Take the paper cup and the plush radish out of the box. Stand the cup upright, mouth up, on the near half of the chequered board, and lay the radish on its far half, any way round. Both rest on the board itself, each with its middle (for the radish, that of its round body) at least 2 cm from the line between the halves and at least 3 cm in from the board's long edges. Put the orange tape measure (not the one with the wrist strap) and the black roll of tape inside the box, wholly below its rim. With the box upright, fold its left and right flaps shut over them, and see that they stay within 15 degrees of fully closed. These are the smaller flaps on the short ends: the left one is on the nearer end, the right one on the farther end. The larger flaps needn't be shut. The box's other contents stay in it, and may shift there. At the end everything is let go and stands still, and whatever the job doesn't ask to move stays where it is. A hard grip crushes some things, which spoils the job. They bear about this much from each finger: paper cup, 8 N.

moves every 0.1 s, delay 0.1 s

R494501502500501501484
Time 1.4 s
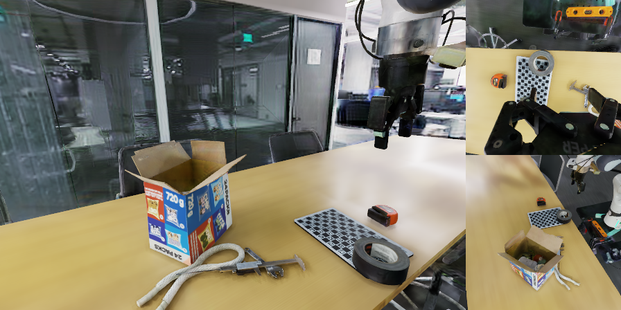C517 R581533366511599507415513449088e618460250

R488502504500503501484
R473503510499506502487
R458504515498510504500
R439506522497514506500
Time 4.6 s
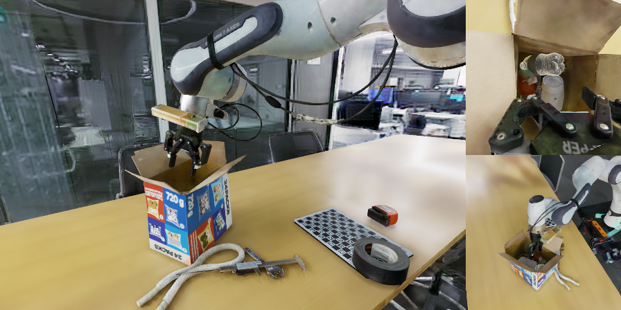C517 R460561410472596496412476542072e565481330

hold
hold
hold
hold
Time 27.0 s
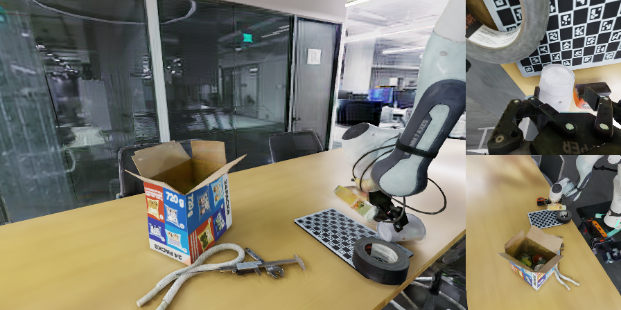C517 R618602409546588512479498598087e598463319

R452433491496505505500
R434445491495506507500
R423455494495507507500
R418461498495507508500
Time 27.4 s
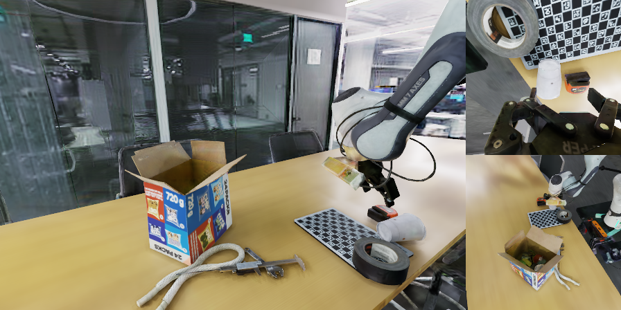C517 R602583407541591509485497599087e599457307

R416465501495508508500
R416466503495509508500
R415466504495510508500
R414466505496510508500
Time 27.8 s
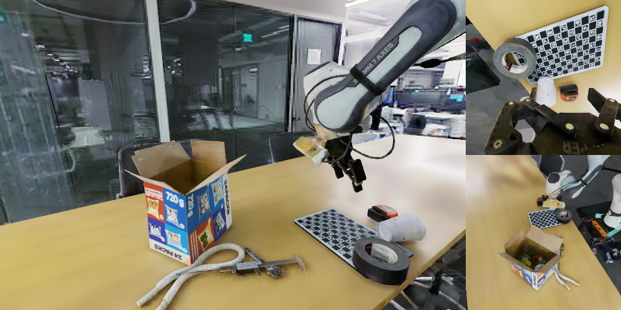C517 R578571407534594505491497600087e596456304

R412468506495511508500
R411470507495511508500
R410472508494511508500
R409473508494511508500
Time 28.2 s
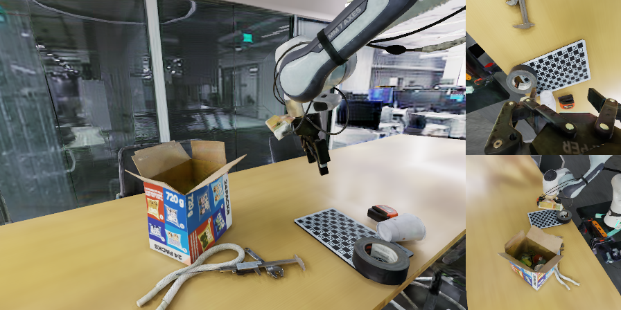C517 R554559407526596502500497600087e592457306

R407473508494511508500
R406475508494510508500
R404476508494510509500
R402481508494510510500
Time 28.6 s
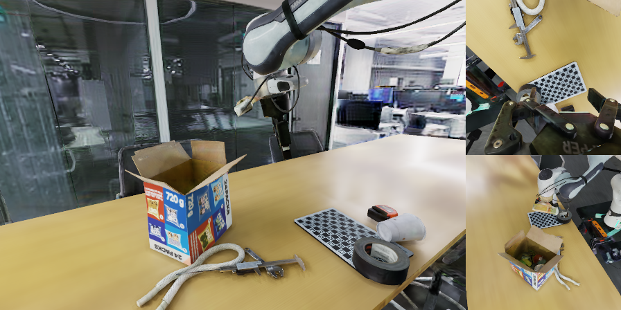C517 R529548408518598499509499600087e585461311

R401485508495510510500
R399491507495510511500
R398496507495510511500
R400504506496510512500
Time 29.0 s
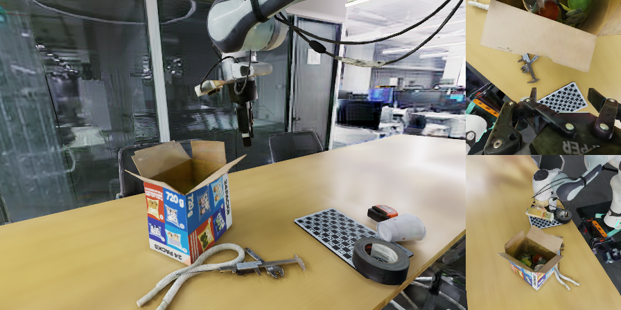C517 R504541409508600498518500598087e575468318

R402510506496509512500
R414523505495508510500
R423533504495507508500
R440547504493506504500
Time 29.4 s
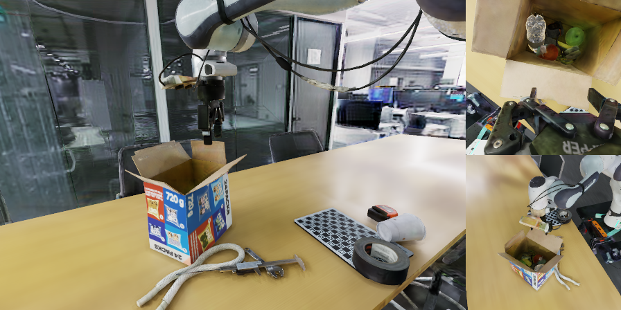C517 R481543410498600498525502597087e566477325

R453557503493505502500
R467558501493503500500
R477554499493502500500
R482542498494501500500
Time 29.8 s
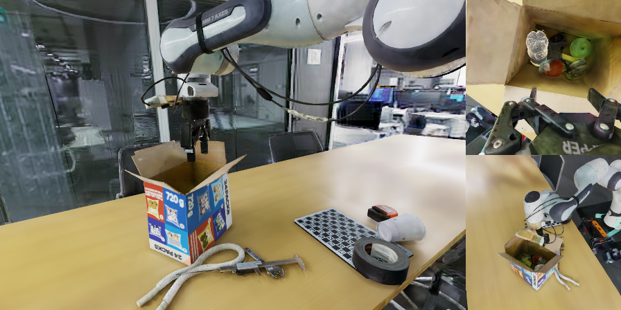C517 R473557412499600495528505596087e559487330

R484531498495501501500e483527506
R485520497496501502500
R486514497497501502500
R487510496497500502500
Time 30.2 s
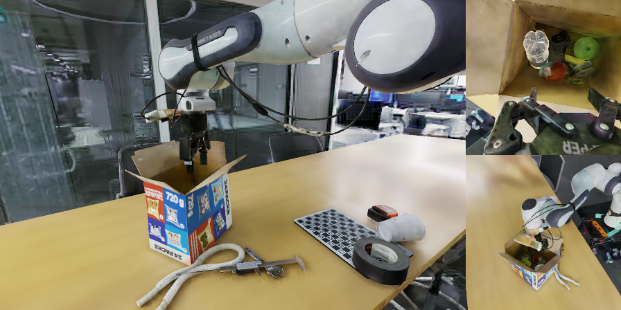C517 R472562412499600492530507595087e556491331

R487510496497499502500
R488511496497499501500
R489512496497499501500
R491511496
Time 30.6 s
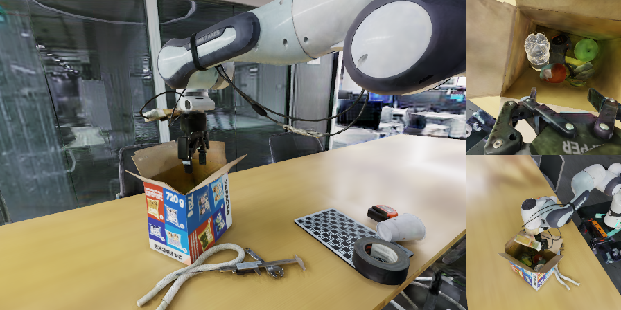C517 R470563412498600492531509595087e555492331

R495508497
R498503499
hold
R502497500
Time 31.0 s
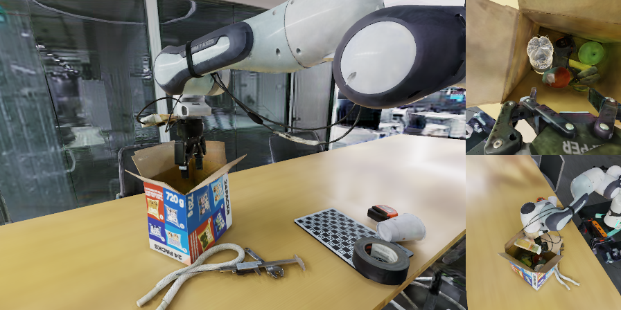C517 R468566411498599490529510595087e554495332

R502497500
R502498499
R502500499
R502500499
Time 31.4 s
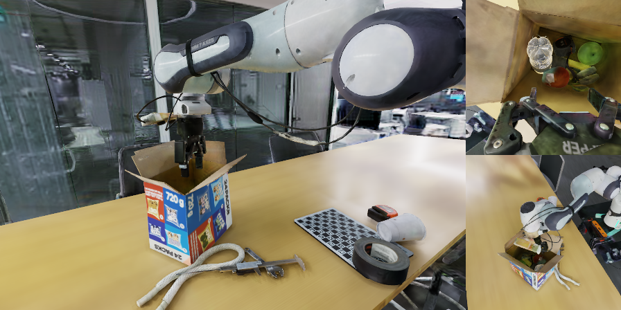C517 R469565411498599490529510595087e554495332

R502500499
R502500499
R502500499
R502500499
R502500499
R502500499
R501500498
R501500498
R501500498
R500499498
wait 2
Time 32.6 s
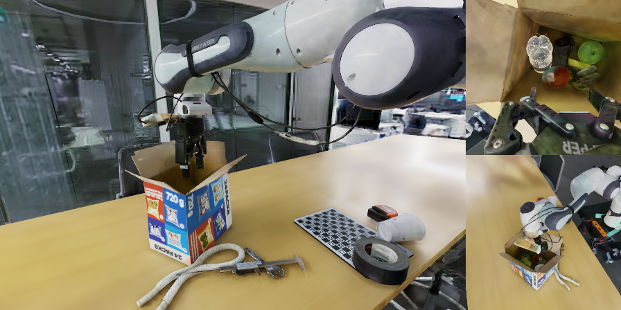C517 R469565411498599490530510595087e554495332

hold
hold
hold
hold
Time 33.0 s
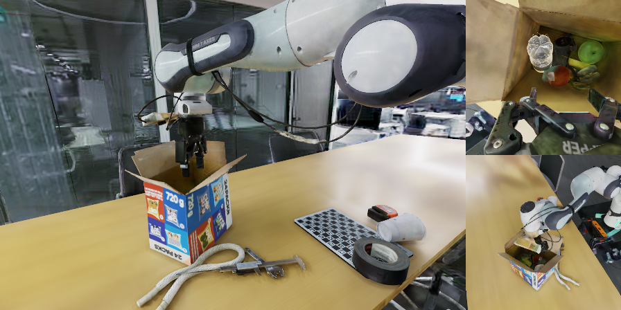C517 R469565410498599489529511595087e554494332

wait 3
R500506502
R500513501500501500500
R501527501499503499500
R502540500499504498500
R502552500498506498500
R501560501498507497500
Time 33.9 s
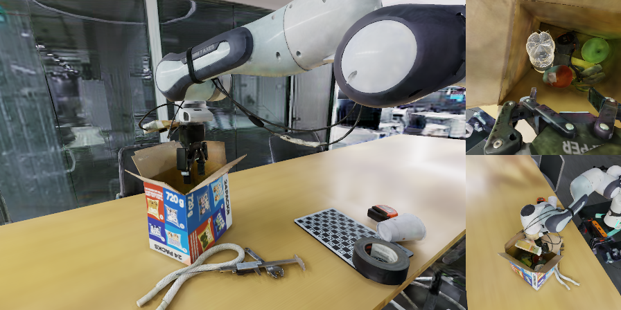C517 R470573409500599488531512594087e554495332

R500560501498507497500
R499556502498507498500e486525503
R498546503499506499500e486522500
R498538505501505499500
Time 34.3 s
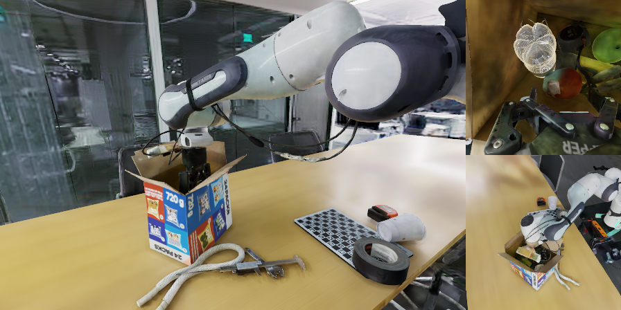C517 R472590408501599483537515592087e552500334

R497531505502503499500
R496527504
R497523504
R497521504
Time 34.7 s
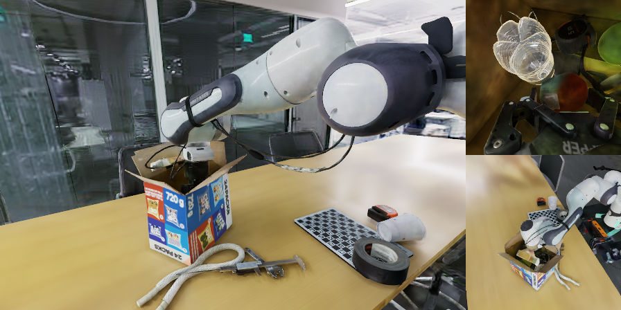C517 R472598408501599483539515591087e550502334

R497515504
R497510504e490509495
R496506504502500499460e491508495
R496505504503499499460
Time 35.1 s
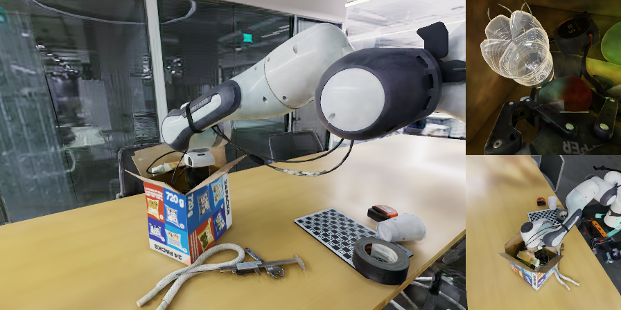C517 R473601408501598483540515590085e550503334

R495505504503499499460
R495505504502499499460
R496506504502499499460
R496506504501499500460
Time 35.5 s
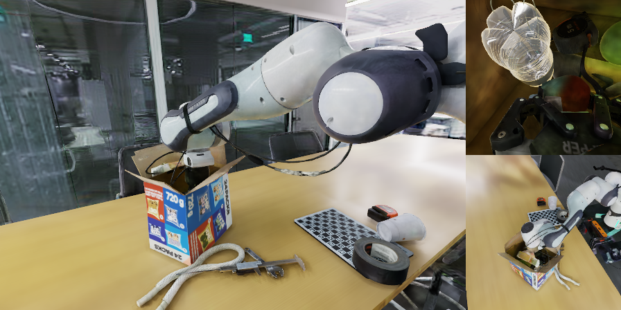C517 R472600408502599484540514591067e549503333

R496505504501499500460
R496505504
R497505503
R498505503
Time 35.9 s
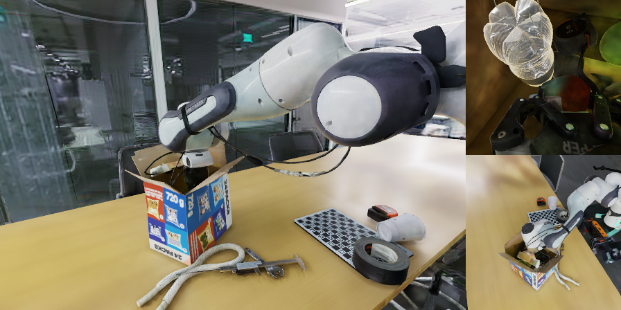C517 R472600409503599485539513591067e548504332

R498505502
R498505502
R498505502
R498505502
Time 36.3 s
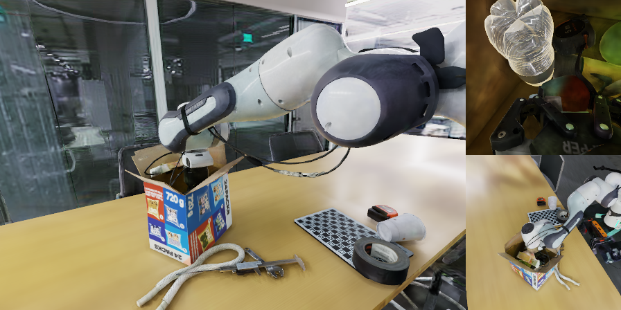C517 R472601409502599485539513591067e548504332

R499505502
R499505502
R499505502
R499505502
R499505502
R498498502
R498491502
R496474503501500501490
R496457503502500502490
R496438502
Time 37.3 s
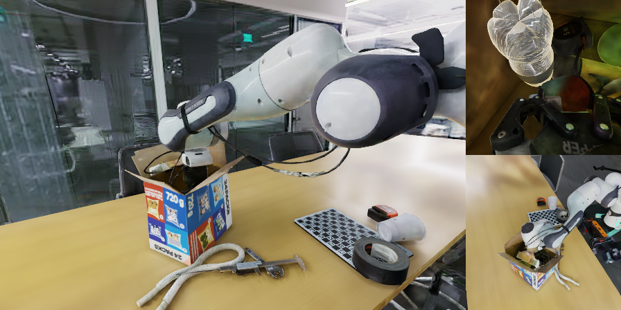C517 R470598410501599487539512591067e548503332

R498423499501500502490
R500415497501500502490e508470487
R502413496501501502490e508470487
R503412494502501502490
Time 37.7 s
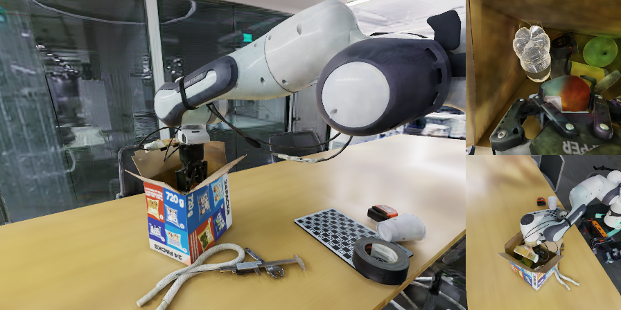C517 R467578412497600490538510592067e550498330

R504413493502500503490
R506411493503500505490
R508408493504501506490
R515411493504501506490
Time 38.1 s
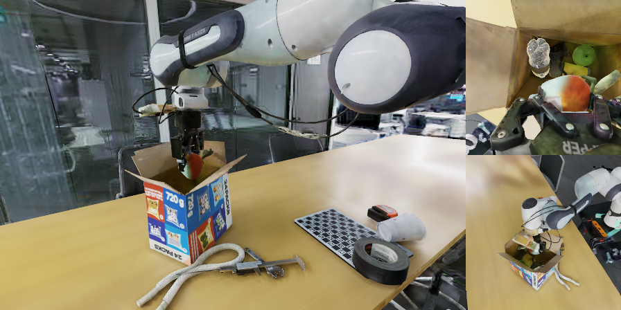C517 R465554413491600497537506593067e552491327

R521416493504502505490
R537431494502502502490
R550446495
R571467497498503496490
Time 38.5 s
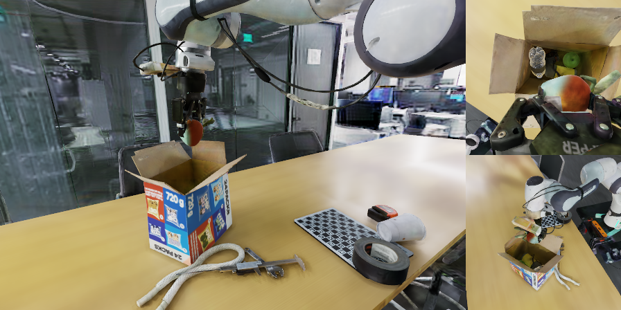C517 R470531415485599503538503592067e558482323

R586481499496504494490
R599491500494505492490e539460478
R605496499493505491490e540462479
R605500496494504492490
